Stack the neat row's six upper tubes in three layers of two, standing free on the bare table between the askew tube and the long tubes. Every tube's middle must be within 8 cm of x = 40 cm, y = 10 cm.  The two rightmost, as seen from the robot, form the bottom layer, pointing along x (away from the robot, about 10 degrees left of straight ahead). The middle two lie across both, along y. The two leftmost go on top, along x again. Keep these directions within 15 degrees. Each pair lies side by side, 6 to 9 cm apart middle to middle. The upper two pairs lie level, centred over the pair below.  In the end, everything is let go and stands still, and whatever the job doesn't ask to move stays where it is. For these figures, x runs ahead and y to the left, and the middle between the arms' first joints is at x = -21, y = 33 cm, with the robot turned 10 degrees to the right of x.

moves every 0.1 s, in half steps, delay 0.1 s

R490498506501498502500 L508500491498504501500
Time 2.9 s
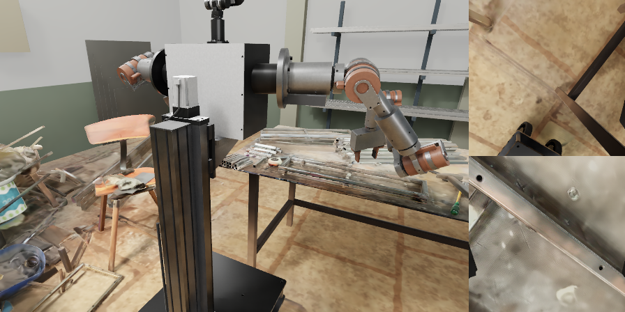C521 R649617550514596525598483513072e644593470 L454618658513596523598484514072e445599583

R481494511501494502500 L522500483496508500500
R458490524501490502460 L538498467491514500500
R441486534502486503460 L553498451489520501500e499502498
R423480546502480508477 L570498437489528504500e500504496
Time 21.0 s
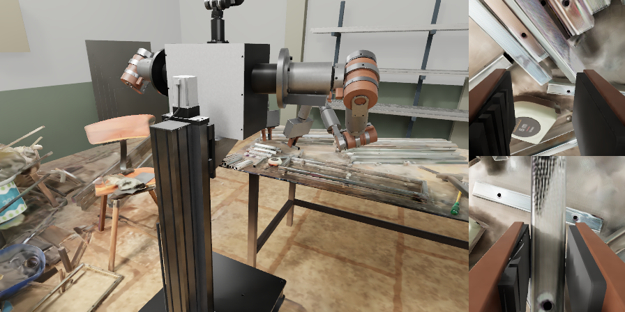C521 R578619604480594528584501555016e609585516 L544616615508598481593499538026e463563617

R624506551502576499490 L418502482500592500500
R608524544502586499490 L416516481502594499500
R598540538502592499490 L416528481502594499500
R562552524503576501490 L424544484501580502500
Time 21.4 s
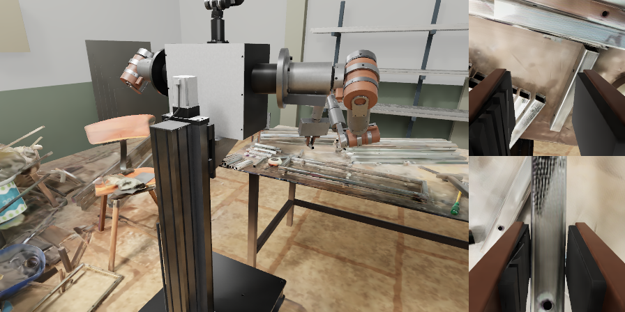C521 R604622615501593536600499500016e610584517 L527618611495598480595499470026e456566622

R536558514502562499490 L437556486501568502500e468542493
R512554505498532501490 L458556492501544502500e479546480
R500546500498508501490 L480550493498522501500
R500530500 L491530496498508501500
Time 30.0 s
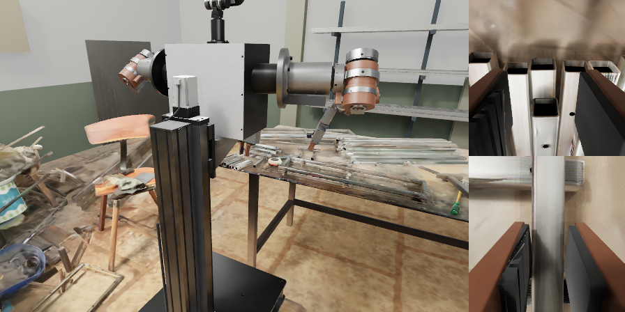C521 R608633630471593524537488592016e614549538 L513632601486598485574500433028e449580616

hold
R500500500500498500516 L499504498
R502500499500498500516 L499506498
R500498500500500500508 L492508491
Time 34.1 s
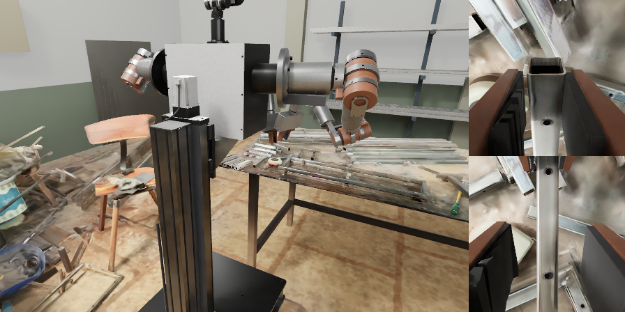C521 R562611600480594529581499558031e604583519 L553619612511598483581501559016e471564607

R495544503
R497528502
R498512501500502500469
R500504500500502500469
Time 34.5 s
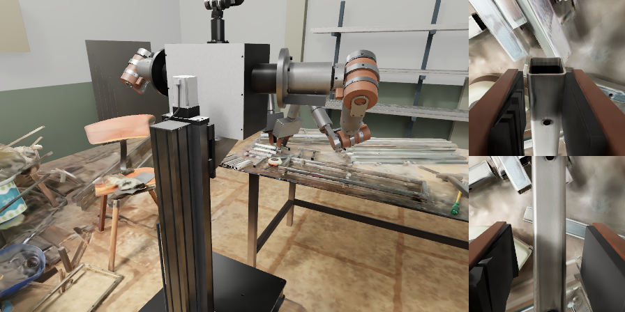C521 R561619601480594528581500558023e603585517 L553619612511598483581501559016e471564607

R500502500500500500485
R500500500498500501485
R500500500498502501485
hold
hold
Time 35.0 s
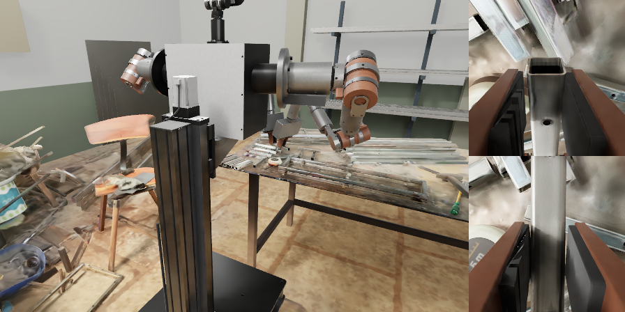C521 R561619600480594528581500559016e603586517 L553619611511598483581501558016e471564607

hold
L500500500500500500514
L500500500500500500513
R508500498 L493498508500500500506
R517500497 L488496519e480494534
R551500505 L473496525502508499500e468494546
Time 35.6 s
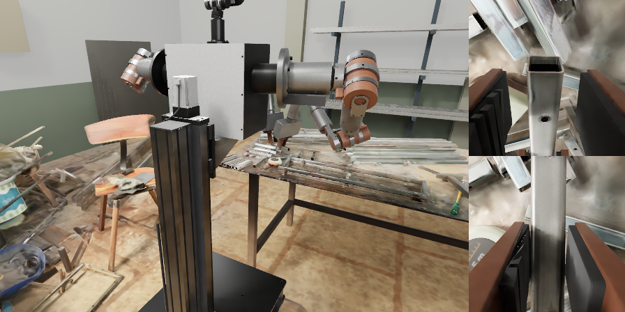C521 R561619600480594527582500557016e603586517 L553618612512598483581501559029e471564607

R585500516 L459494533502518499500
R613504532502494499490 L440496520500542500500
R622506543502488499490 L428498507500562500500
R620518544500474500490 L411502498500580500500
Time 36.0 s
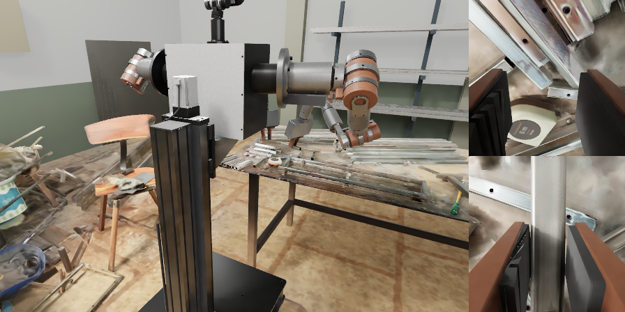C521 R576620603479594527580500560016e611584516 L545616617509598482590500544029e464563616

R610528543501458502490 L400502495500592500500
R580534531501452502490 L399514496502594499500
R550536520501448502490 L399526496502594499500
R522534510501456502490 L409544494501582502500
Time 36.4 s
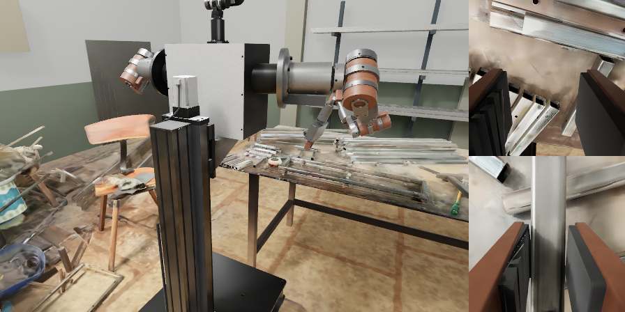C521 R599626612472594521560500580016e621574521 L525617615497598480598499479029e453567624

R506530503501466502490 L422556496501572502500e453540502
R498522501501480502490 L448554497501546502500e466542489
R498512501 L472550495498524501500
R500504500 L487532498498512501500
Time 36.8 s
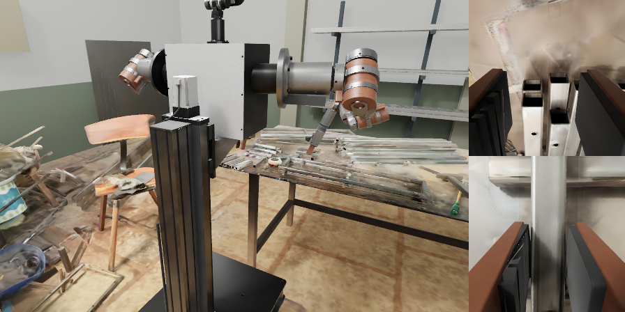C521 R602633613467593513538500593016e621568526 L509628614487598485573500432029e443574625

L496514500
L498504501e500512488
Le501512490
hold
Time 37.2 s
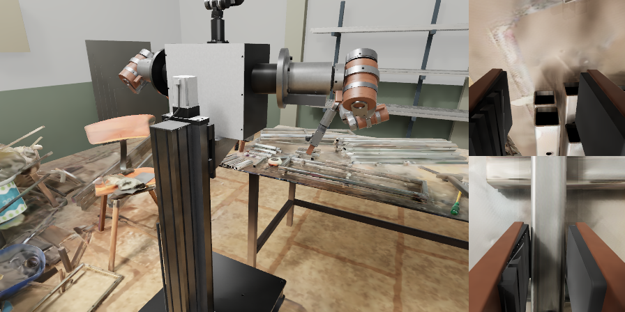C521 R602633613467593514537500593016e621568526 L507632615485598486571501430029e442576624

hold
hold
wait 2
R500500500500500500516 L497502495
R500500500500500500516 L495506491
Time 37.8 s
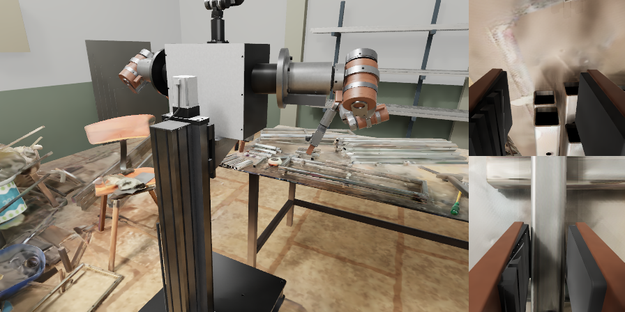C521 R602633613467593514537500593016e621568526 L507632615485598486571501430029e442576624

R500500500500500500508 L488508484
R500498500 L482508476
R503474498 L478504473e485530481
R506450499 L477502476e484530479
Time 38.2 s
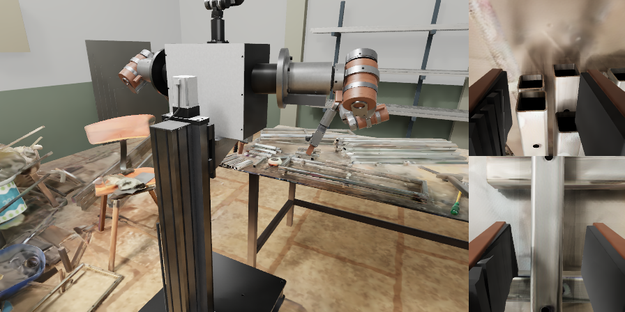C521 R602633613467593514537500593032e621568526 L505633611486598485571499430029e440579623

R509432500 L481502483
R511422499 L486502487
R509434500 L493500492500500500471
R507450500 L499500498500500500471
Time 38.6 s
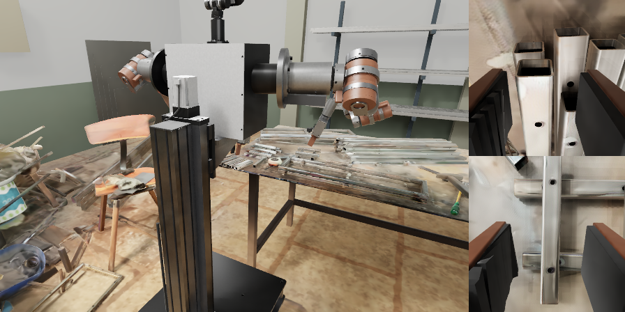C521 R602619612466593513536500593031e624565526 L502633607486598485571499430022e438583620

R504476500 L501500502500500500484
R501494502 L500500500500500500485e500506493
L500500500500500500485e500508493
hold
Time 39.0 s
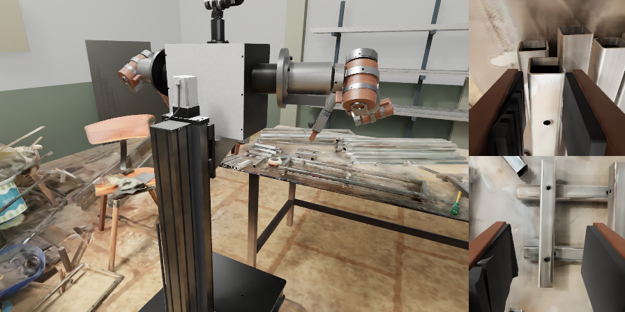C521 R603614612466593514536499593031e625563527 L501633607486598486571500430016e438584620

hold
hold
R500494500500516500500 L501484502
R502490499499534498500 L501470502
R502484499499552498500 L511452503500494500490
